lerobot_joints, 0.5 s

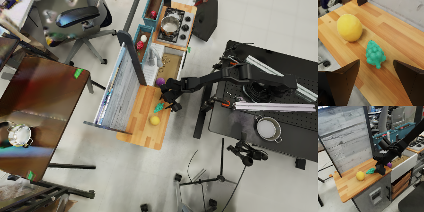R joints 15 162 110 1 -23 -24, 575 222 44, 46 52 -71, 74 -68 -2, 63. Camera 535 451 991, 6 -21 -98, -95 -30 0
{"j1.pos": 14.9, "j2.pos": 162.3, "j3.pos": 110.2, "j4.pos": 1.3, "j5.pos": -22.9, "j6.pos": -23.7, "grip.pos": 73}

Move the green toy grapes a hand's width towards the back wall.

{"j1.pos": 15.5, "j2.pos": 166.3, "j3.pos": 115.8, "j4.pos": 0.0, "j5.pos": -22.3, "j6.pos": -23.0, "grip.pos": 74}
